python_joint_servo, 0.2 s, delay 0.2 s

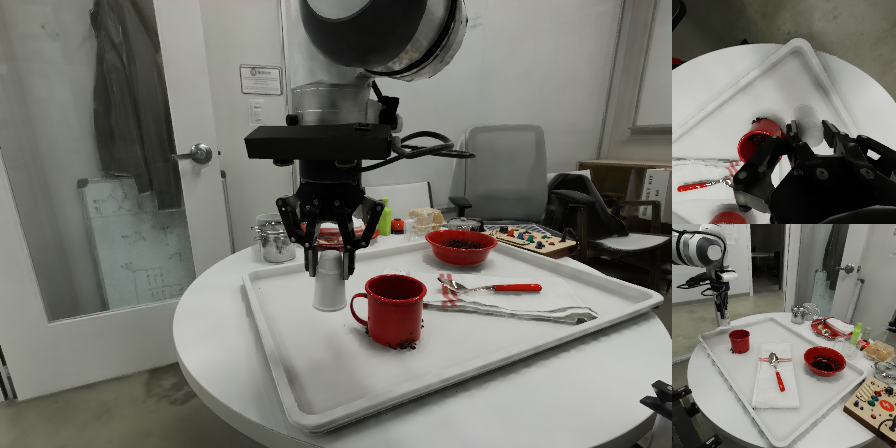R joints 39 18 -7 -126 6 145 70, 477 308 142, 1 3 -100, 65 76 3, 36. Camera 124 483 300, 86 -45 -25, -47 -88 -3
arm.servo_j([0.685, 0.313, -0.116, -2.191, 0.097, 2.529, 1.219])
arm.gripper.move(0.036)

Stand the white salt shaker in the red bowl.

arm.servo_j([0.633, 0.214, -0.167, -2.245, 0.050, 2.455, 1.065])
arm.gripper.move(0.000)
